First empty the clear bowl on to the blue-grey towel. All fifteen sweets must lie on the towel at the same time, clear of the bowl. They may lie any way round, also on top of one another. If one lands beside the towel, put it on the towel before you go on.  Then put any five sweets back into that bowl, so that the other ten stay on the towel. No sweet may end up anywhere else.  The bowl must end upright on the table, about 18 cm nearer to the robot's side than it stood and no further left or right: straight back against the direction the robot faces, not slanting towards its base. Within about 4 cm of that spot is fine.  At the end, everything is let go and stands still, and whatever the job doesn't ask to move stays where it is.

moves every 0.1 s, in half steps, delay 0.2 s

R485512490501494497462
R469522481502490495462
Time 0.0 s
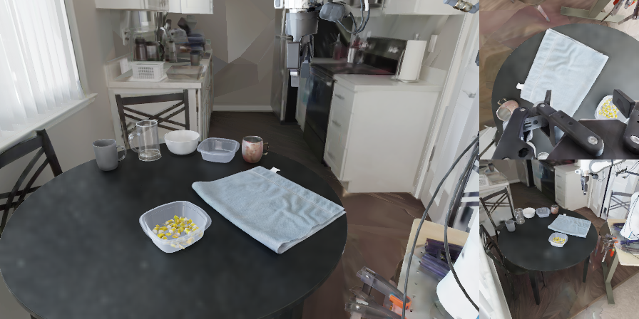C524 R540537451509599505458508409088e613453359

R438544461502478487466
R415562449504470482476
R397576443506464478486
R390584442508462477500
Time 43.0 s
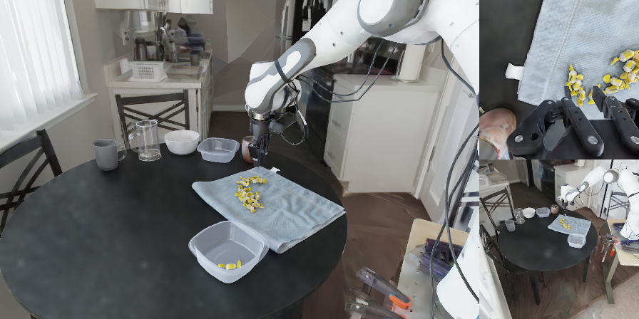C524 R520618504500600502451502413038e581495417

R494526506
R496526505
R497524506
R498518508
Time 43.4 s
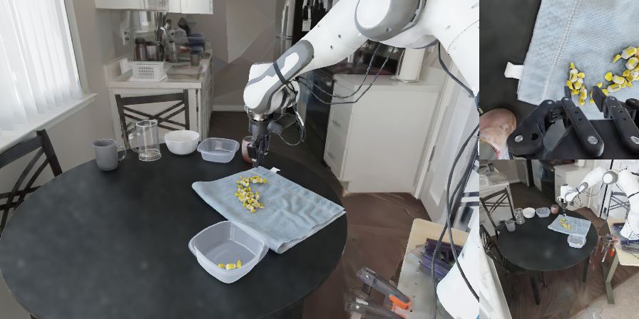C524 R519619504500600501450501413038e581497418

R499510507
R500502504
R501496502
R502494499
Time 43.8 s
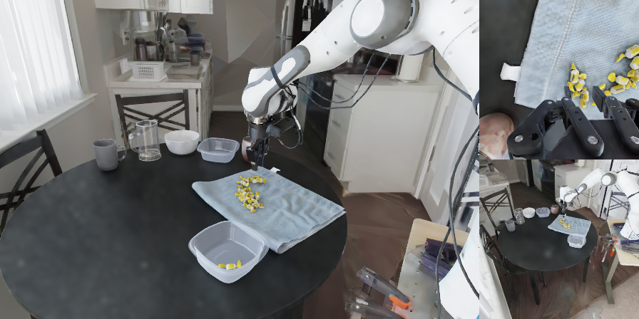C524 R519622506500600500450500413038e580500419

R501494497
R503496496
R502496495
R502496495
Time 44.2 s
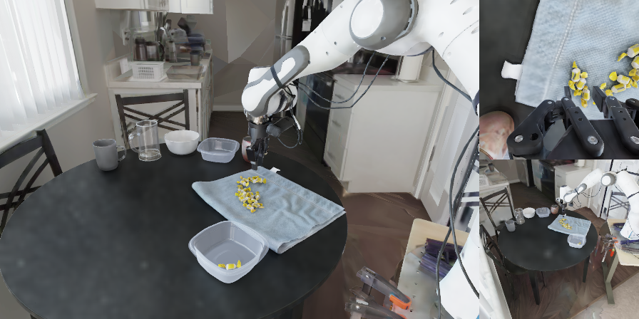C524 R519621506500600500451500413038e580500419

R503498496
R503498496
R503496496
R503498496
R503496496
R503498496
R503498496
R503498496
R503498496
R503498496
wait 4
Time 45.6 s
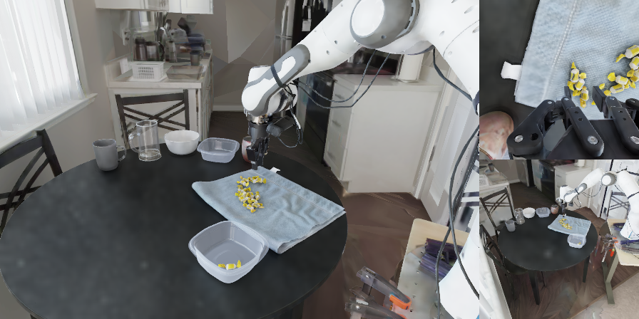C524 R519621505500600499451500413038e580499419

hold
R513512495500494500500
R526522490500486500500
R534534488501480502500
R537542489503478501500
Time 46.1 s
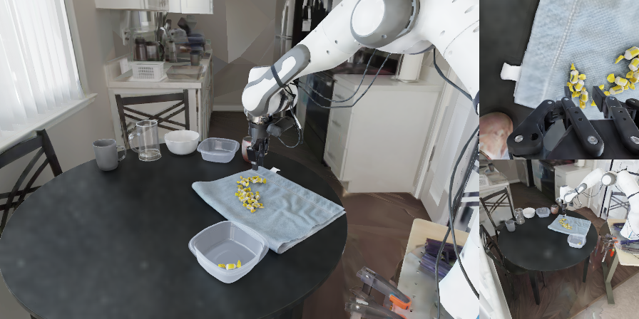C524 R520622504501600498452499412038e580499419

R527542494504482503500
R515540498505488502500
R505534504505492502500
R498534508505494502500
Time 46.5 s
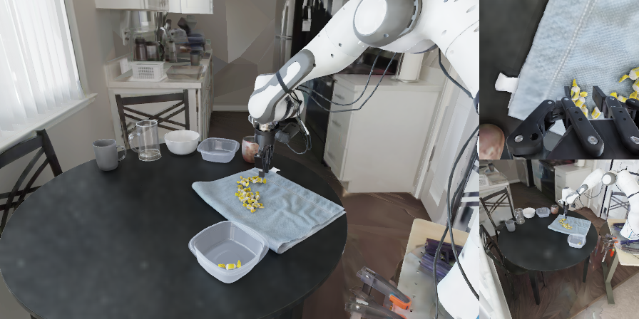C524 R525628501501600497459498409038e582499420

R495536512505494502500
R495540516505494502500
R494534517505494502500
R495528519507494501500
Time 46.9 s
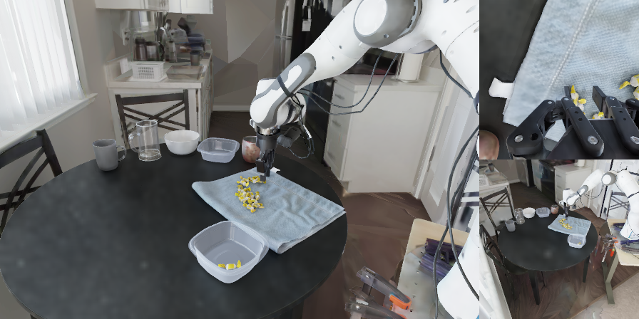C524 R526631500500600497459497409038e582499420

R494520522507496501500
R494516522507496501500
R494516522506496499500
R493516520506496499500
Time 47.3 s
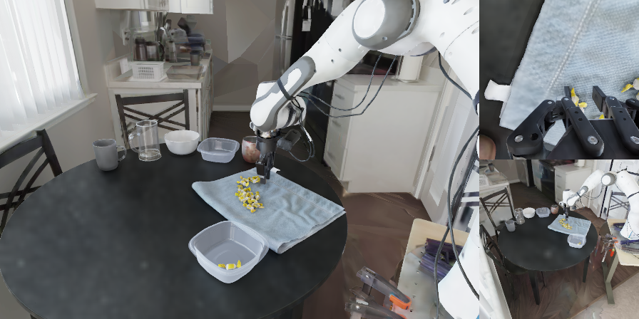C524 R526632500500600497459497409038e582500421

R492514518
R493512516
R492506511
R495502507
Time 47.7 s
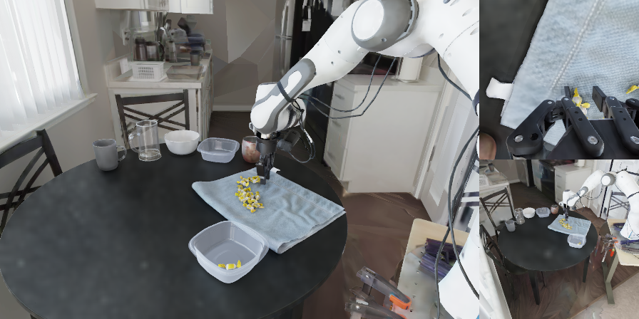C524 R526634502501600500462500408038e581502421

R495498503
R497498499
R498498497
R499498494
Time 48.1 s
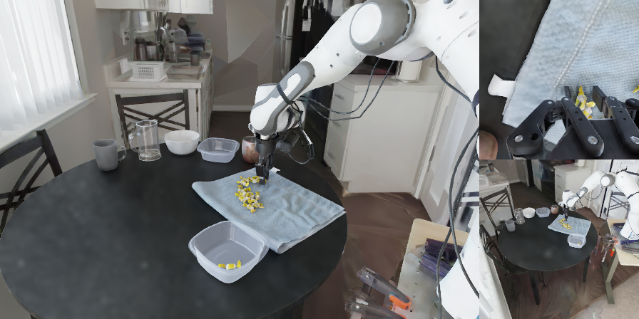C524 R525634503500600500462501408038e581503422

R500498496
R502498495
R503500496
R503500496
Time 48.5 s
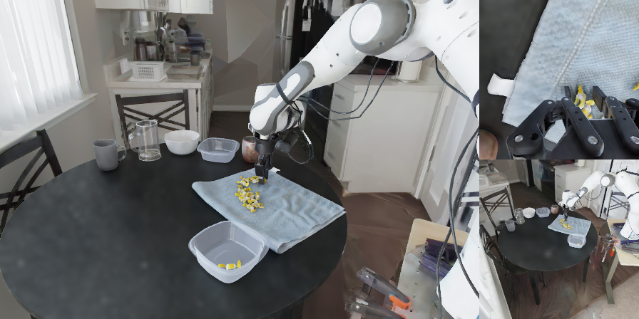C524 R525634503500600500461500408038e581503422

R503500496
R503500496
R503500496
R503500496
R503498496
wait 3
R502498499500500500462
R502498499500500500462
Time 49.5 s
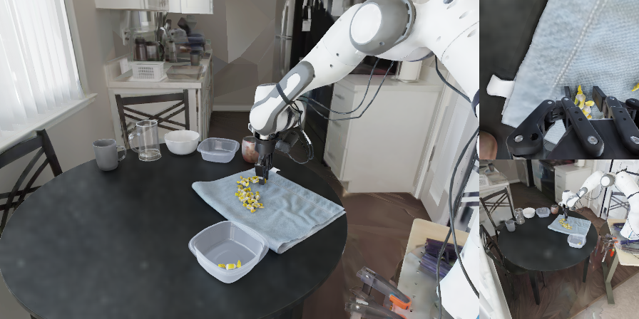C524 R525634503501600500461500408036e581503422

R502498499500500500466
R502498499500500500476
R502498499500500500486
R502498499500500500486
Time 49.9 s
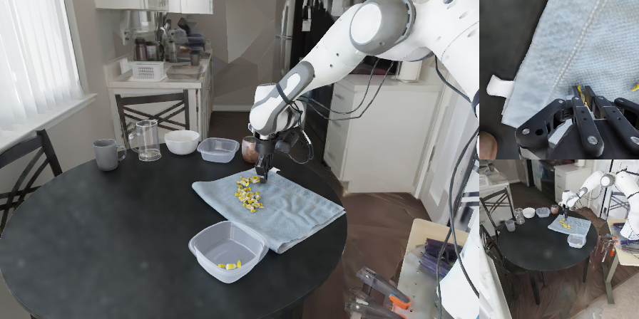C524 R525634503501600500461500408014e581503422

R502498499500500500486
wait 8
R501474497
R500448496
R497406481
R495372466
R486372421498504501490
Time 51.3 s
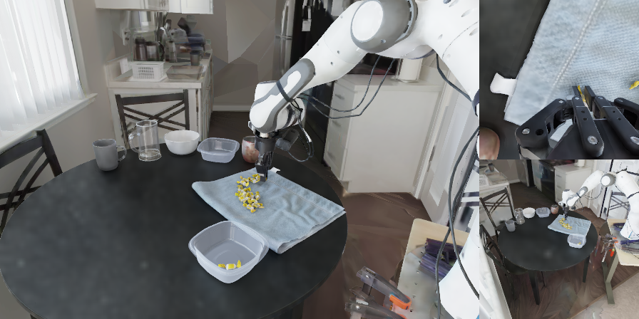C524 R525630503501600501461501408014e582499419

R481384383497506502490
R476426342497508502490
R475460319497510502490
R471484311499510503490
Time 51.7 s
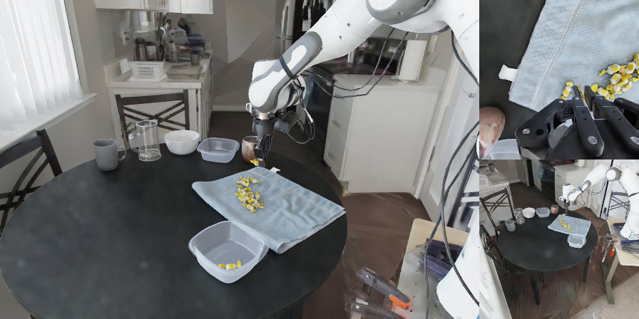C524 R521612491501600500460501408014e583486411

R467494312500512504490
R466494315501512506490
R466490322501512506490
R465488325502512508490
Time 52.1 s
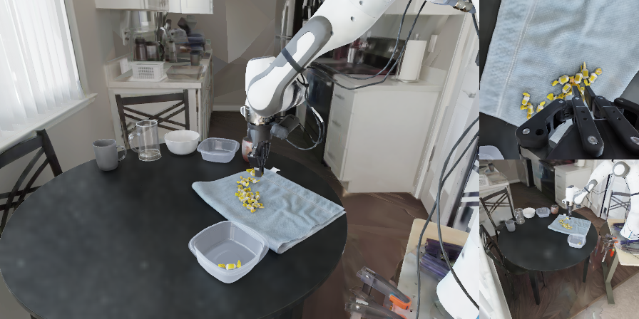C524 R517611463503600499457500410014e583474399

R462484329504514507490
R461484330504514507490
R459484331502514508490
R459492335502512508490
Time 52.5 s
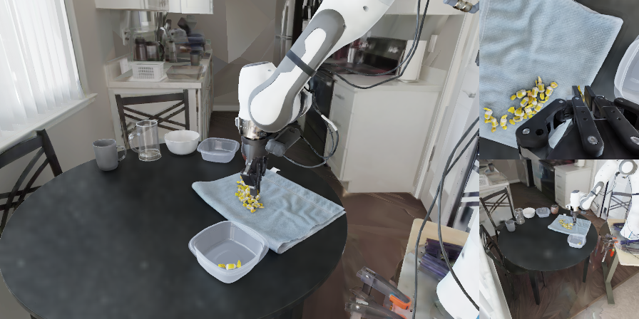C524 R512612436503600499452501412014e582468388

R458502342502512508490
R463538376501510506490
R468568408501508506490
R473590451501506506490
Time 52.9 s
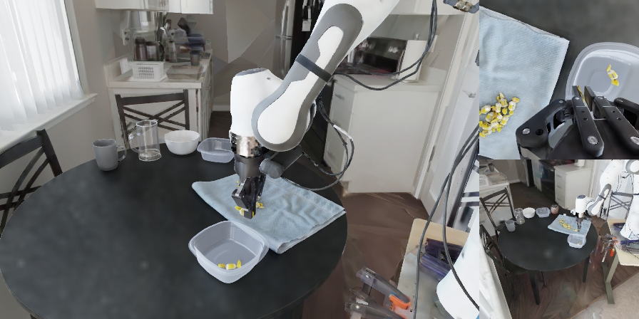C524 R508613410503600499449501414013e580465380

R473608481501504506490
R472598499499504507490e423560534
R470584508498502505490e431556529
R466554512
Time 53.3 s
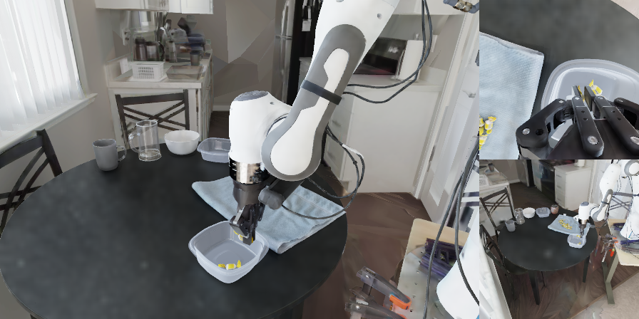C524 R509625402502600500447501415013e574468381

R462530514
R460514515503500505490
R462508514503500505490
R464508513503500505490
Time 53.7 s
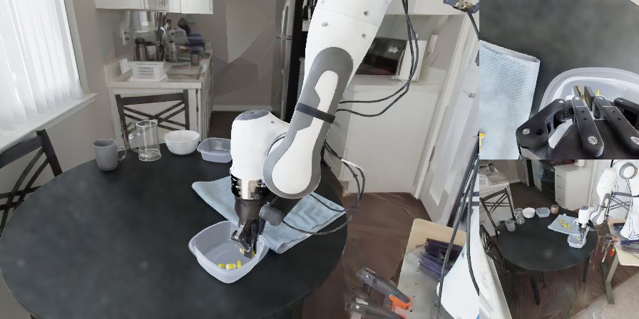C524 R509631401503600499447501415013e569472383

R466508512501502506490
R472508511
R482510505
R490508503
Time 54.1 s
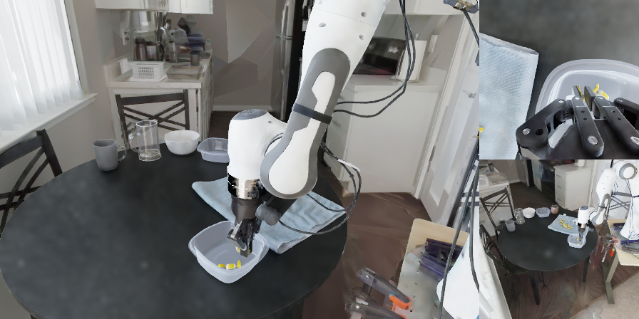C524 R505631403501600500447500415013e568473383

R497504499
hold
R501496497
R502496499
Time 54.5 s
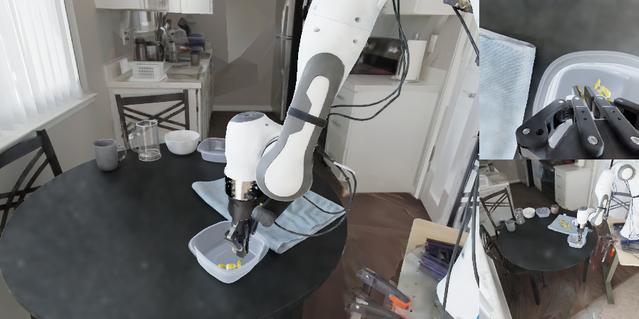C524 R504632403500600500446500416013e567474384

R502496499
R502496499
R502496499
R502496499
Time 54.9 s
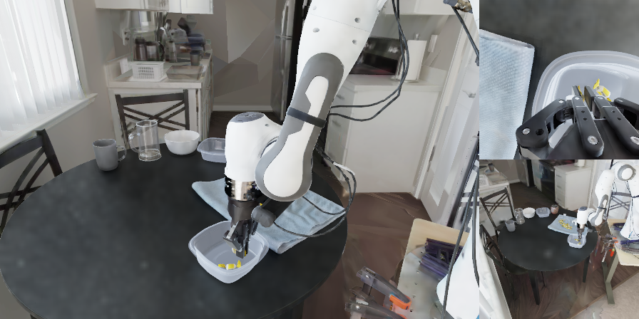C524 R504632403500600500446500416013e567474384

R502496499
R502496499
R502496499
R502496499
R502496499
R502496499
R502496499
R503498498
R503498498
R505500497
R506500499
R503500498
R502500499
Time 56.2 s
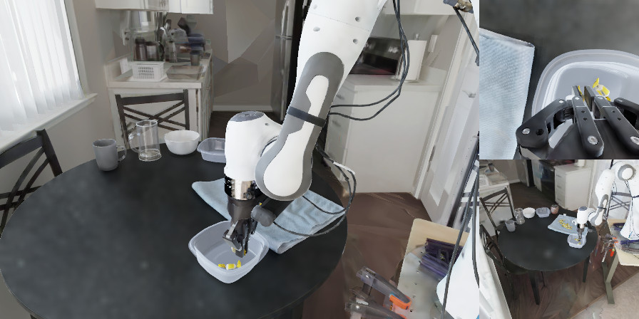C524 R504632403500600500446500416013e567474383

R502498499
hold
R500498500500500500525
R500498500500500500525
R501476502500500500524
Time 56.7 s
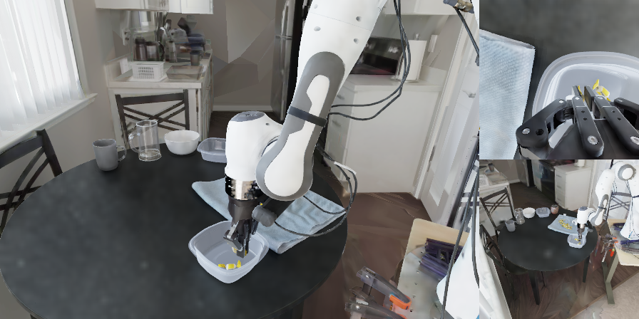C524 R504631403500600500446500416014e567474383

R500452504500500500514
R504412516499500498505
R508380527
R516382571501502497500
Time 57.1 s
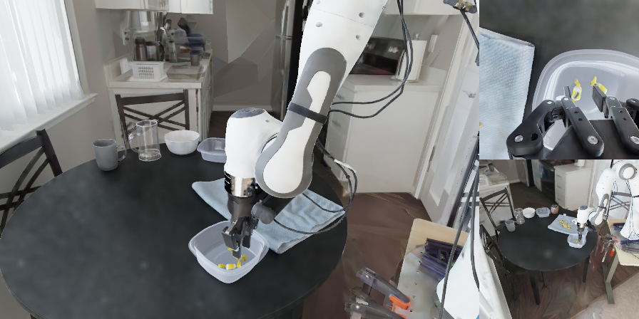C524 R503627403499600499446499416038e571471382

R523396608
R528440642501506497500
R523478661499508498500
R515506672499508498500
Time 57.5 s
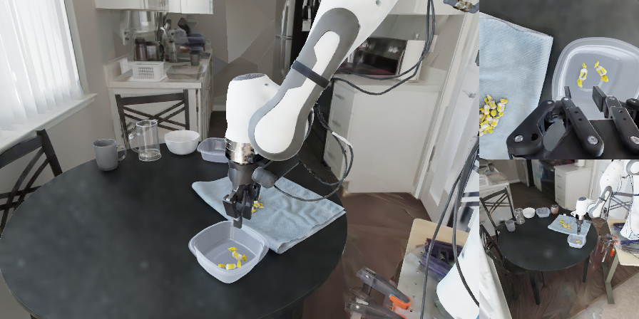C524 R505610415499600501445500416038e580465380

R509522678496508497500
R503532679496508497500
R498536682496508497500
R497538685496508497500
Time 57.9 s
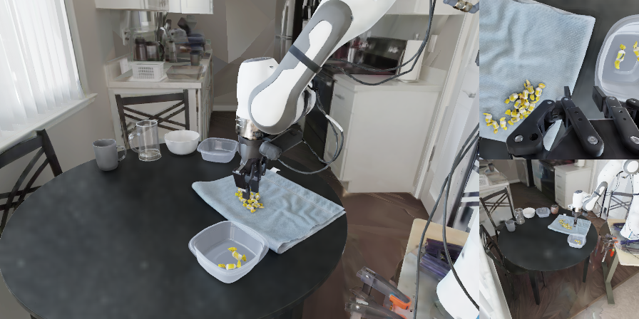C524 R510608440499600502442501419038e582467386

R498540686495508498500
R499540688495508498500
R500540690496508497500
R500546690497508499500
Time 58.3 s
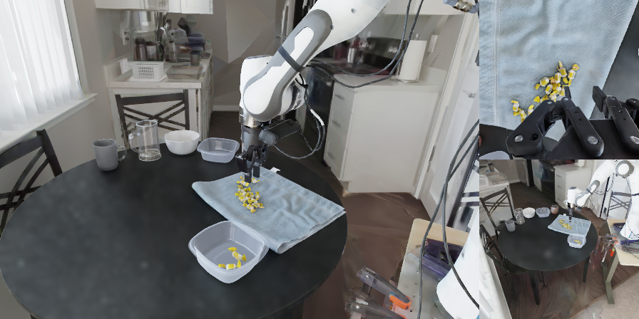C524 R512609465499600501439501421038e580474397

R502550689497508499500
R501562671497508499500
R500572653496508497500e467634585
R500574619496506497500
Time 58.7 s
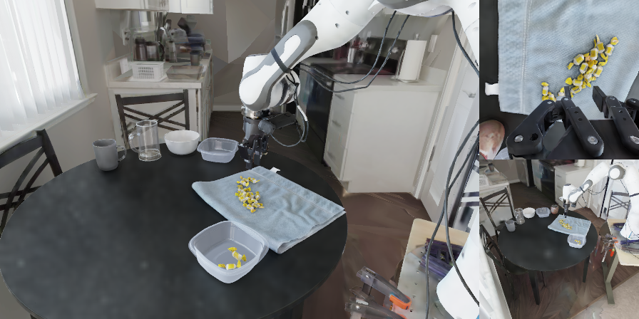C524 R514611490499600501436500423038e579485408

R497570593496506497500
R495556562
R495542541
R500530530
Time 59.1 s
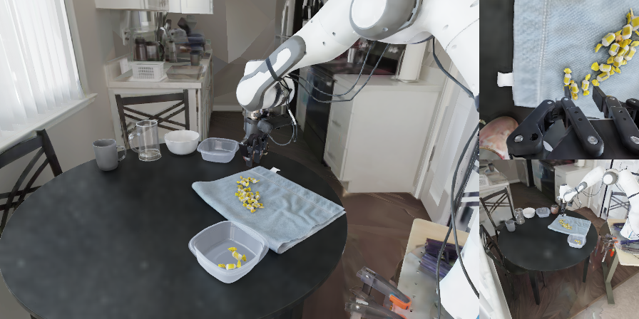C524 R514618503499600500434499425038e576496415

R503526521
R505524518
R507526517
R506524515
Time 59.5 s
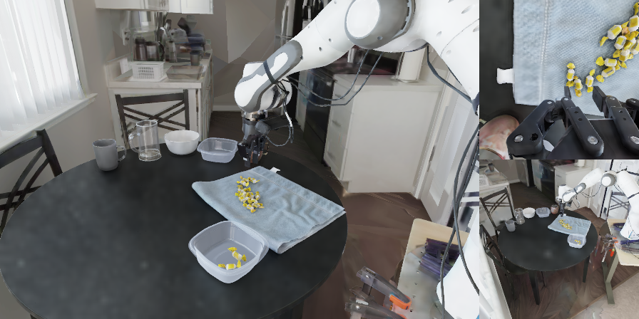C524 R513618504499600499433499425038e576499417

R503518514
R501508511
R501500506
R501494502
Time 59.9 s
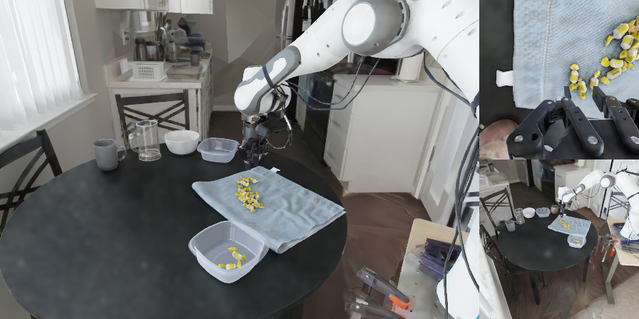C524 R514622506500600499433499426038e575502418

R502492499
R503494498
R504496495
R505498497
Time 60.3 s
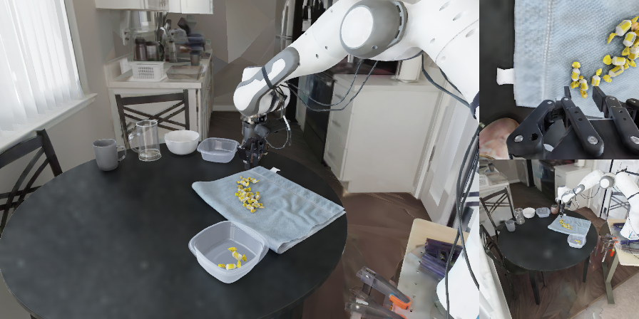C524 R513621506500600499433499426038e575503418

R504498495
R504498495
R504498495
R504498495
R504498495
R504498495
R504498495
R503496498
R502496499
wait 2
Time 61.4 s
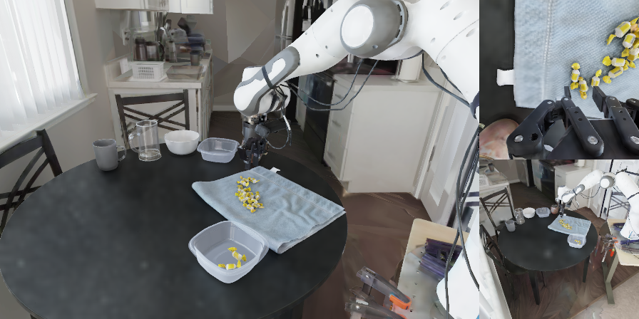C524 R514621506500600499433499426038e575503418

hold
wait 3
R508514493503504501500
R517526486503510501500
R520540482503512501500
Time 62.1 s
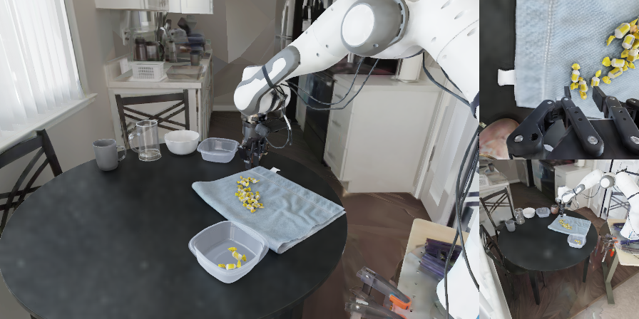C524 R514621505501600499433500426038e575502418

R518546483503512501500
R509542488501510502500
R503536496501506502500
R495532503502504503500
